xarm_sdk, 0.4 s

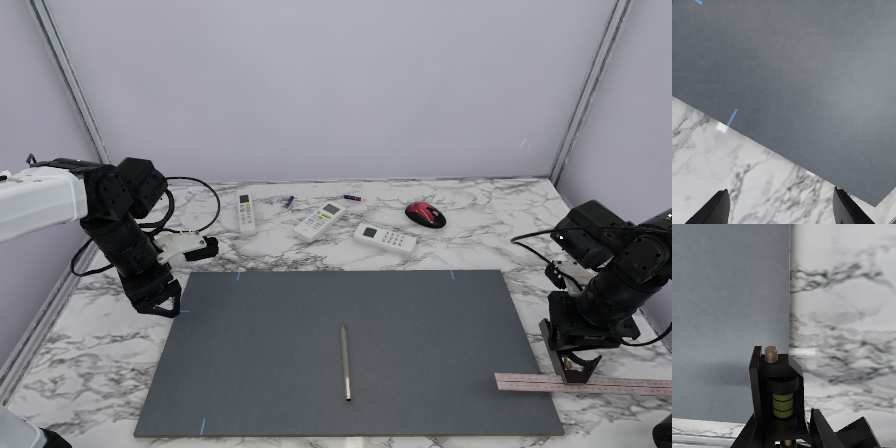R 170 -310 101, 13 9 -99, -3 -99 -10, 29. L 269 302 122, 8 -14 -99, -86 -51 0, 60. Camera -186 36 656, 76 -2 -65, -3 -100 -1
right.set_servo_cartesian([170.2, -309.5, 101.4, -174.4, -7.1, -2.3])
right.set_gripper_position(258)
left.set_servo_cartesian([268.6, 302.3, 121.8, 180.0, -9.5, -59.0])
left.set_gripper_position(544)

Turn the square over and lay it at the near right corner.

right.set_servo_cartesian([149.4, -329.4, 56.1, -179.2, -0.9, -2.3])
right.set_gripper_position(0)
left.set_gripper_position(556)
